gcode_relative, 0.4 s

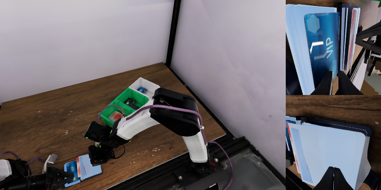R 197 93 19, 0 57 -82, 1 -82 -57, 0. L 180 194 22, -1 -86 -51, -1 -51 86, 6. Camera -117 0 707, 64 -27 -72, -39 -92 0

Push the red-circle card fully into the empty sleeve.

T2 G91 G1 X0.0 Y2.0 Z-0.2 A0.5 B0.2 C-0.1 S6.4
